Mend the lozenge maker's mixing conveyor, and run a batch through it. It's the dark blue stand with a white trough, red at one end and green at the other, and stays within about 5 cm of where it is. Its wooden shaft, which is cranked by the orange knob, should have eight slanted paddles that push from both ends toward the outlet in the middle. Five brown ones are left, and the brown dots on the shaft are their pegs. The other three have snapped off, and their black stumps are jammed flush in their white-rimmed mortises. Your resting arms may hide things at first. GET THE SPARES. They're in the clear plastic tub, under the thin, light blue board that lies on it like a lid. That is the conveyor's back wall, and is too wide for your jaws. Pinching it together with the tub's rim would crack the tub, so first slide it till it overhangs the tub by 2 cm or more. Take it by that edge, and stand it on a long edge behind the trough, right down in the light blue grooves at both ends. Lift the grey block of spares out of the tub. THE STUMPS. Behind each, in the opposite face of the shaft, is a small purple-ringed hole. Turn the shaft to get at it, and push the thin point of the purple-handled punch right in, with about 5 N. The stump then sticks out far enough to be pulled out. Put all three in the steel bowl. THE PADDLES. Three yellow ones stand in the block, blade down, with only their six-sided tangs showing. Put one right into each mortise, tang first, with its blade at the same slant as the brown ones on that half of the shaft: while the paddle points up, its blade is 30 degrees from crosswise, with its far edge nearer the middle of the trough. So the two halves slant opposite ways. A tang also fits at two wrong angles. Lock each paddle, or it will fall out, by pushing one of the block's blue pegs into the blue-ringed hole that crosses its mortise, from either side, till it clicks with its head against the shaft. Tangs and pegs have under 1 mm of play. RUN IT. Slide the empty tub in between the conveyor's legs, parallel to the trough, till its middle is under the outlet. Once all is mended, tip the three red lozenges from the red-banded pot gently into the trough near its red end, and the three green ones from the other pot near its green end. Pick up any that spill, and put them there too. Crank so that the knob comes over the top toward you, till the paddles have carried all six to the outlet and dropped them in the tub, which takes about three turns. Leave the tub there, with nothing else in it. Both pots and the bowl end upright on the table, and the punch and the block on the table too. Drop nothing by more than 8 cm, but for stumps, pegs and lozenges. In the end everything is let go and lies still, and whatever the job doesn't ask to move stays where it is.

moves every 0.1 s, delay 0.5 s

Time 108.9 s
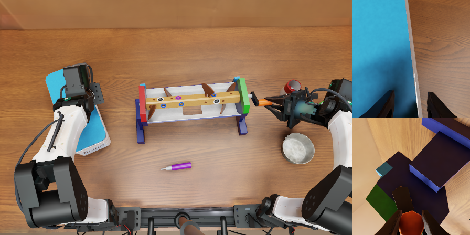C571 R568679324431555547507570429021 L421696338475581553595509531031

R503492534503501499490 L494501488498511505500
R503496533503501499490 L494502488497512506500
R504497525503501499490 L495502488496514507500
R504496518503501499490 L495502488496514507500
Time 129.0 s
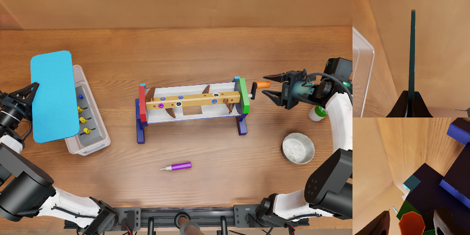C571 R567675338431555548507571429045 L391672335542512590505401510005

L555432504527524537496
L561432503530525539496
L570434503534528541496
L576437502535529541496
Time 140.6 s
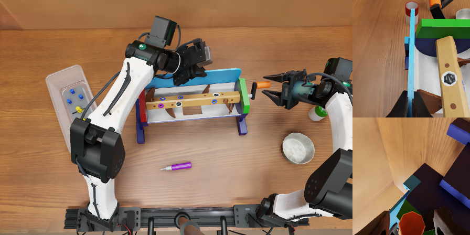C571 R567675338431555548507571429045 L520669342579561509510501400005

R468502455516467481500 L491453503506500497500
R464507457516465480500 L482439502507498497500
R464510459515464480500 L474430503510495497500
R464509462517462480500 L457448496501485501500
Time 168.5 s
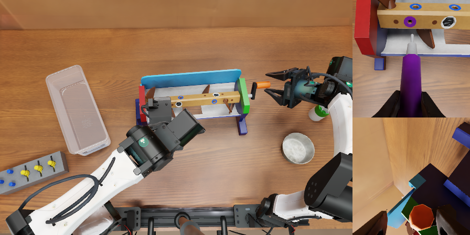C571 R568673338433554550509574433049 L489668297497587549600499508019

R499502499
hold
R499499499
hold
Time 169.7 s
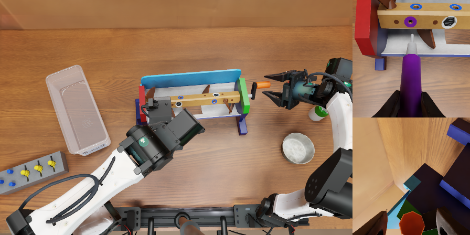C571 R567675338431554548506571429049 L489668297497587549600499508019

L501501509
L501499507
L501498504
L501497503
L502497502
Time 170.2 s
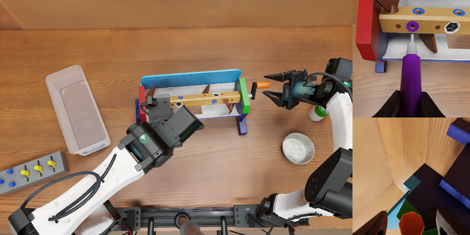C571 R567675338431554548506571430049 L488669299495587549599499511019

L502498502
L502498502
L501499502
L501499502
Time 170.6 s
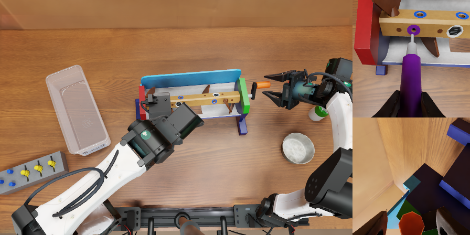C571 R567675338431554548507571430049 L488670301494587549599500511019

L500500502
hold
hold
L500501501
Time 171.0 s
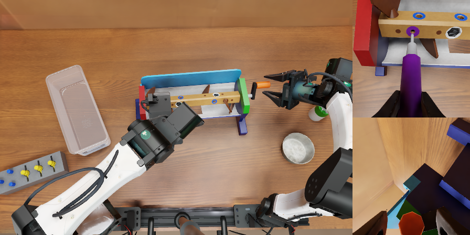C571 R567675338431554548507571430049 L488670301495587550599500511019

hold
hold
L500502501
L500502501
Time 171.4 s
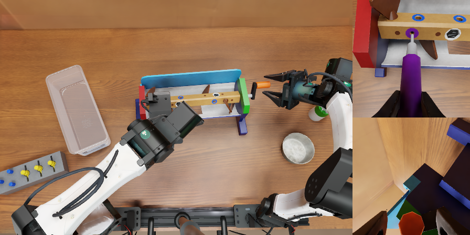C571 R567675338431554548507571430049 L488670302495586550599500510019

L499502500
L499502500
L499502500
hold
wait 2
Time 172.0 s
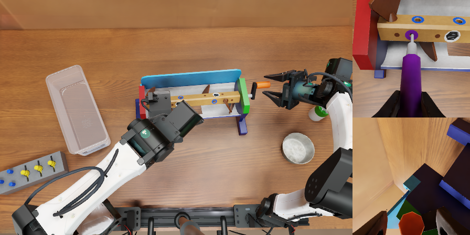C571 R567675338431554548507571430049 L488670302495586550599500511019

hold
L501501502
L501503504499500500490
L500503503
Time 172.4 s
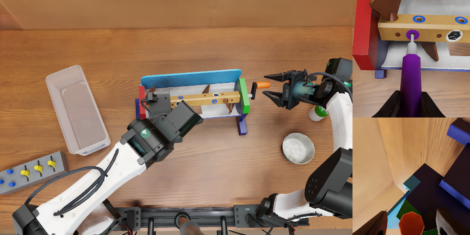C571 R567675338431554548507571430049 L488671302495587550599500511019

L501502502
hold
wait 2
L501502503
L500503506
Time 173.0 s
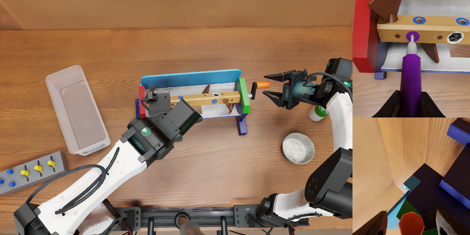C571 R567675338431554548507571430049 L488671303495587550599500511019

L500504508
L500504508
L500504508
L499505508
L499504506
L499503504
L499501502
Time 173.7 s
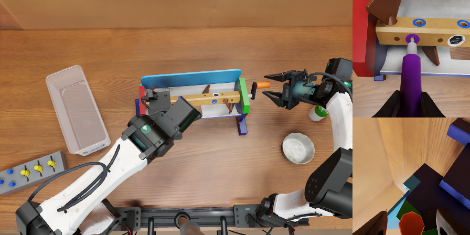C571 R567675338431554548507571430049 L488672305495587549599500511019

L500501502
L500501502
L500501502
L500501502
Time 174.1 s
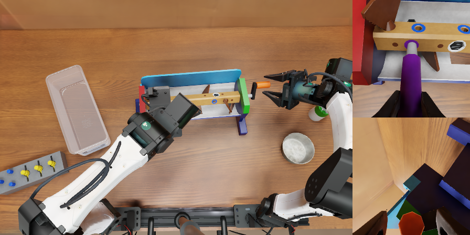C571 R567675338431554548507571430049 L488673306495587549599500510019

L500501502
R500500500500500499463 L504484490502501498490
R500500500500500499463 L509467479504502496490
R500500500500501499483 L512461469504501494490
R500500500500501500492 L514457463505499491490
R499505508501500500492 L531462473503494486490
R499510515501501499492 L545467484501489483490
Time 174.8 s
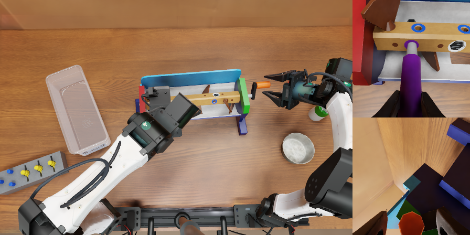C571 R567675338431554548507571430030 L487673306495587549599500510019

R497525514498501500490 L563469493498485478490
R496536508495501501490 L572473493495483475490
R498537501495501501490 L578471492494481471490
R501536494495502501490 L579469489493481470490
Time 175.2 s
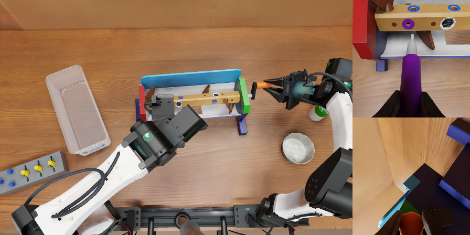C571 R567676338431554548507571430021 L491666296497588548600500507019

R502529487497502500490 L567475492493483473490
R503523482498502500490 L554482495493485477490
R502517483497502500490 L529501506494489485490
R501509487497501500490 L513516516494492492490
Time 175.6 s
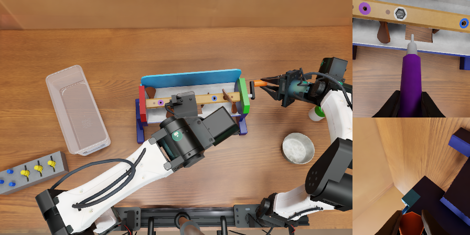C571 R567683342431554549507571430021 L514659296508588547596481521019

R499500496 L501523519495496497490
R498497502500500500490 L495529522495497500490
R498497502 L498520510496500501490
R500497502 L500509499497502501490
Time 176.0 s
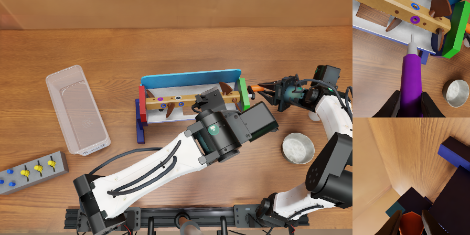C571 R567689340431554549506572431021 L531656298518588545587464535019

R500497502 L502501493498503500490
R500497502 L502500493498502499490
R500497502 L502500493
R500497502 L502499493
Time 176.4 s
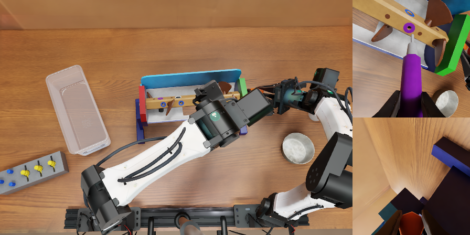C571 R567690339431554549507571430021 L532664307519588544582461542019

R500497502 L501498494
R500497502 L501498495
R500497502 L500498496
R500497502 L499498497
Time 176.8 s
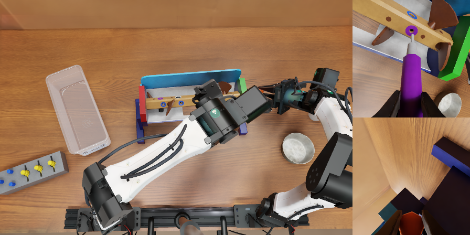C571 R567690339431554549507571430021 L532665307519588543582462542019

R500497501 L499497498
R500498501 L499496498
L499496499
L499496499
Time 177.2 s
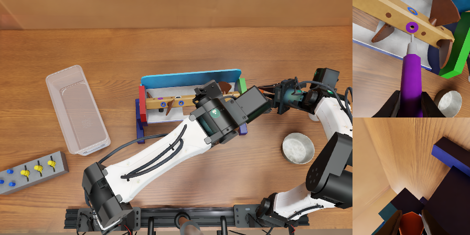C571 R567690339431554549507571430021 L532665306520589542582462542019

L500496499
L500496499
L500496499
L500497499
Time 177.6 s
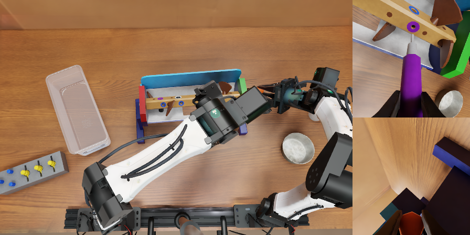C571 R567690340431554549506571430021 L532665306520589541583462542019

L500498500
hold
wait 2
R500499500500500500525 L501501504
R501500500500500500525 L501501507499501500490
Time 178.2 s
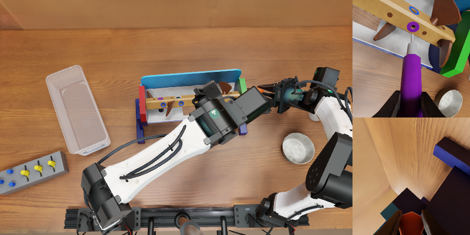C571 R567690340431554549506571430021 L532664306520589542582462542019

R500500499501499499515 L501502510
R500501498 L502502508
R500501498 L502502509
R499501498 L502502509
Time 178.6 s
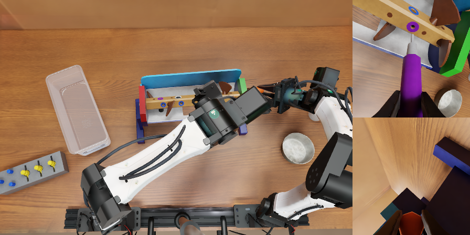C571 R567690340432554549505570429030 L532664306520589542582462542019

L502503509
L502503509
L501504509
L501504509
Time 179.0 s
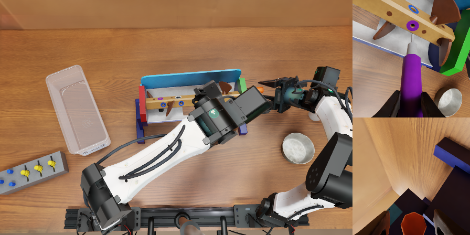C571 R567690340432555549505570429045 L532664306521589541583462541019

L501504509
L501505509
L501505509
L501506507
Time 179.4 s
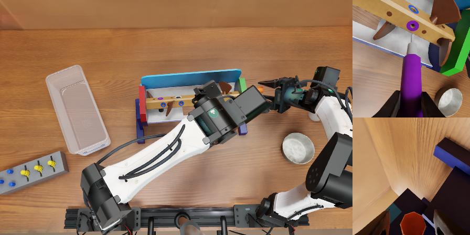C571 R567690340432555549506571430045 L532664306521589541583462541019

L502507504
L502508503
L501506502
L499505501
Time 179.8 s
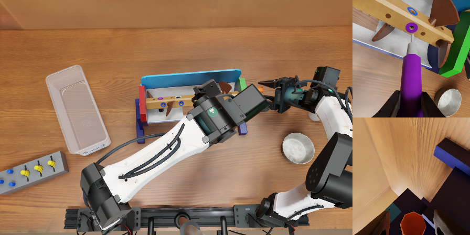C571 R567690340432555549507571430045 L532664307521589541582461541019

L499504500
L499505500
L498505500
L498506501
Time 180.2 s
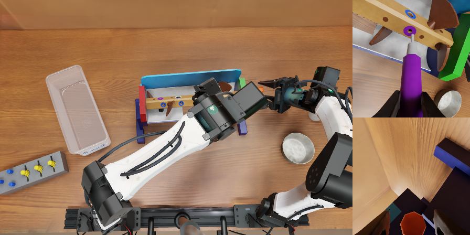C571 R567690340432555549507571430045 L532665308521589541583461541019

L498506500
L498505500
L499505499
L499505499
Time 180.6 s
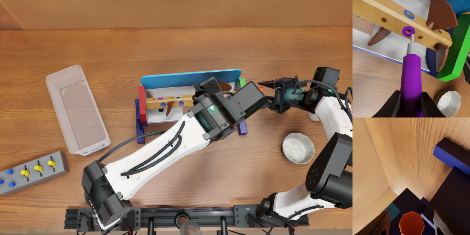C571 R567690340432555549507571430045 L532665308522589541583461541019

L499504499
L499503500
hold
hold
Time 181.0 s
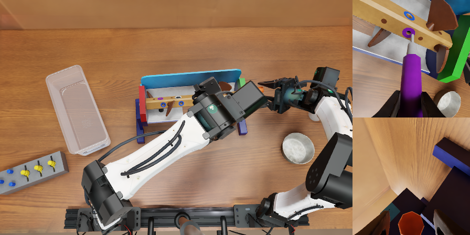C571 R567690340432555549507571430045 L532665309522589541583461541019

hold
hold
L500500500499500500490
hold
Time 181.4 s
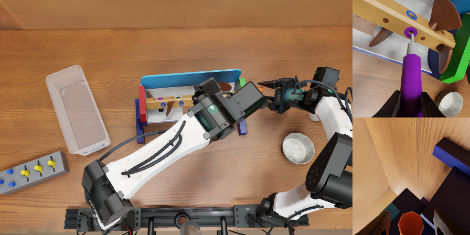C571 R567690340432555549507571430045 L532667309521589540583462541019

hold
L500498500
L499497500
L499497501
L499497501
L500497501
L500497501
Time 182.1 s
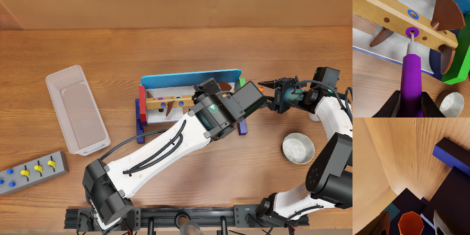C571 R567690340432555549507571430045 L532667309521589540583463541019

L500497501
L500497501500501499490
L500497501
L500497501
L500497501
L500497501
L500497501
